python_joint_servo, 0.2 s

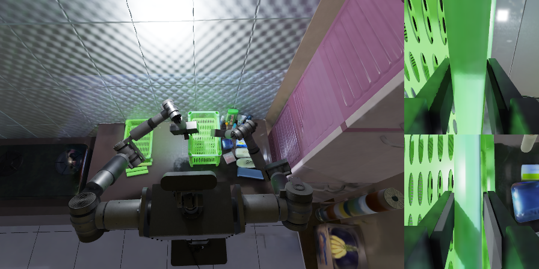R joints 137 -82 -114 -101 27 107 39, 501 -160 210, 49 21 -85, -2 -97 -25, 16. L joints -141 -99 148 -75 145 -95 -62, 506 22 205, 17 -18 -97, 2 98 -18, 16. Camera -132 -33 1419, 46 -2 -89, -4 -100 0
right.servo_j([2.398, -1.430, -1.995, -1.765, 0.469, 1.875, 0.688])
right.gripper.move(0.016)
left.servo_j([-2.455, -1.726, 2.579, -1.305, 2.527, -1.650, -1.087])
left.gripper.move(0.016)

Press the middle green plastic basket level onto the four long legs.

right.servo_j([2.399, -1.431, -1.994, -1.769, 0.467, 1.877, 0.687])
right.gripper.move(0.000)
left.servo_j([-2.447, -1.717, 2.579, -1.323, 2.527, -1.645, -1.092])
left.gripper.move(0.000)
